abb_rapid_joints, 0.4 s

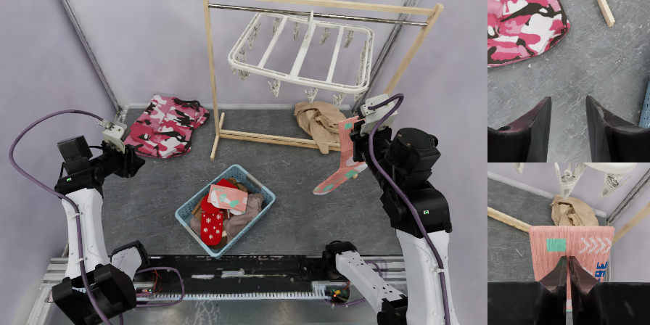R joints 10 44 79 -44 4 -18, 228 -287 425, 98 10 -15, 15 -94 32, 2. L joints 24 53 52 -35 43 27, 278 312 237, 81 -39 -43, -43 -90 1, 32. Camera -193 1 891, 57 -2 -82, -1 -100 2
T_ROB_R: MoveAbsJ [9.8,43.5,79.4,-44.2,4.4,-18.1], vmax, fine, tool0;
T_ROB_R: g_MoveTo 2.5;
T_ROB_L: MoveAbsJ [24.2,52.9,51.8,-35.2,43.1,27.0], vmax, fine, tool0;
T_ROB_L: g_MoveTo 32.2;

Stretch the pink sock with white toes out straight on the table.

T_ROB_R: MoveAbsJ [-18.5,40.5,72.3,-44.1,-16.4,-22.6], vmax, fine, tool0;
T_ROB_R: g_MoveTo 0.0;
T_ROB_L: g_MoveTo 31.4;
